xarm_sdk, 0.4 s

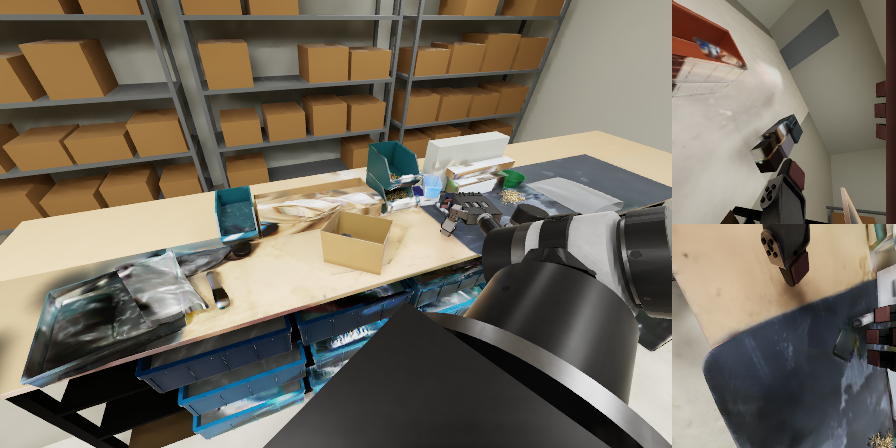R 355 -902 18, 88 14 -46, -4 -93 -36, 112, tips -34 86 167, 59 204 222, 47 233 199, 47 251 167. L 405 480 60, 94 -1 -34, -12 -94 -32, 122, tips -34 -91 164, 70 -223 214, 65 -250 189, 62 -267 155. Base. Head -44 38. Camera 89 -40 655, 56 -55 -61, -70 -72 1
right.set_servo_cartesian([355.3, -901.6, 18.2, -141.5, -54.2, -35.5])
right.set_gripper_position(813)
right.move_thumb(-34.0, 85.9, 166.5)
right.move_index(58.6, 204.1, 221.6)
right.move_middle(47.2, 232.6, 198.8)
right.move_ring(46.6, 251.2, 166.6)
left.set_servo_cartesian([404.6, 480.3, 60.4, -137.1, -62.1, -47.0])
left.set_gripper_position(850)
left.move_thumb(-34.1, -91.0, 164.0)
left.move_index(70.3, -223.1, 214.1)
left.move_middle(65.1, -250.0, 188.6)
left.move_ring(61.8, -267.1, 155.1)
base.move(0.0, 0.0, 0.0)
head.move(-43.9, 38.0)

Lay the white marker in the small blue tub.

right.set_servo_cartesian([336.2, -891.3, 17.0, -141.4, -54.1, -35.5])
right.set_gripper_position(808)
right.move_thumb(-33.9, 86.2, 166.0)
right.move_index(59.8, 204.0, 221.4)
right.move_middle(46.9, 232.5, 198.7)
right.move_ring(46.5, 251.1, 166.6)
left.set_servo_cartesian([404.3, 480.4, 60.4, -137.1, -62.1, -47.0])
left.move_thumb(-34.3, -90.9, 164.1)
left.move_index(70.2, -223.1, 214.1)
left.move_middle(64.8, -250.0, 188.6)
left.move_ring(61.7, -267.1, 155.1)
